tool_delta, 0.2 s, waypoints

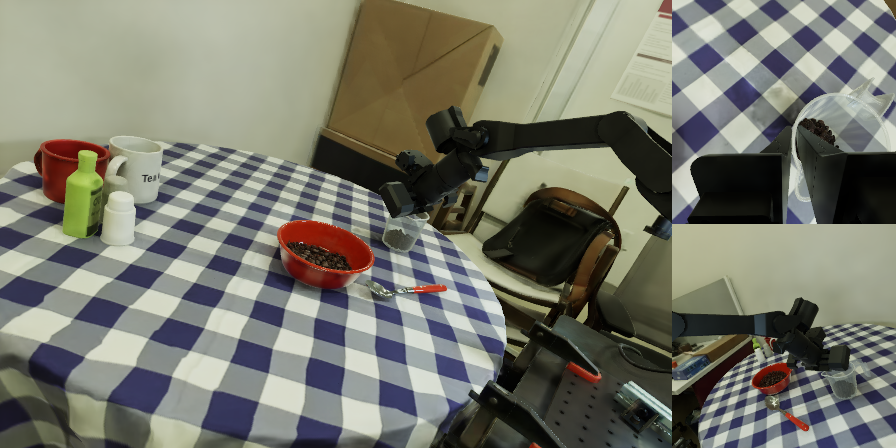R 208 260 756, -30 83 46, 75 -9 65, 4. Camera 338, 12 38 92, 96 -29 0

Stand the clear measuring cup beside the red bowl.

R503502489500500500496
